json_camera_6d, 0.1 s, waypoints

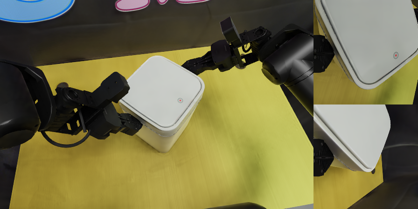R 86 -112 675, -82 28 50, -1 -88 47, 0. L -60 63 575, 46 21 86, 45 78 -44, 0. Camera 788, 0 -47 -88
{"right": {"position": [0.086, -0.112, 0.675], "rotation": [-0.571, -0.385, -0.725, -0.010, -0.880, 0.475], "gripper": 0.000}, "left": {"position": [-0.060, 0.063, 0.575], "rotation": [0.764, -0.588, -0.266, 0.449, 0.780, -0.436], "gripper": 0.000}}

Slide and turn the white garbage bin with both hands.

{"right": {"position": [0.078, -0.121, 0.675], "rotation": [-0.590, -0.326, -0.739, -0.105, -0.876, 0.471], "gripper": 0.000}, "left": {"position": [-0.024, 0.067, 0.569], "rotation": [0.759, -0.587, -0.281, 0.449, 0.785, -0.427], "gripper": 0.000}}
